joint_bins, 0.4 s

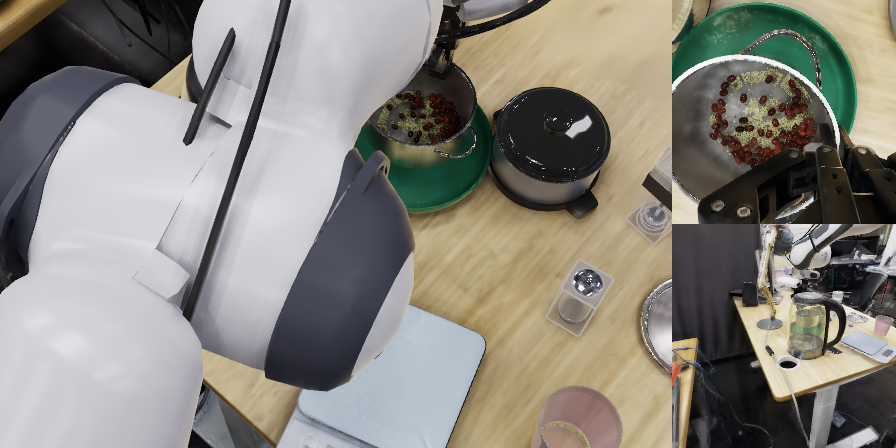R joints -9 53 8 -71 -6 123 94, 750 -55 90, -1 1 -100, 99 -10 -1, 7. Camera 117 -178 921, 44 17 -88, 36 -93 0

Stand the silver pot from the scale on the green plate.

129 134 127 132 128 130 128 1
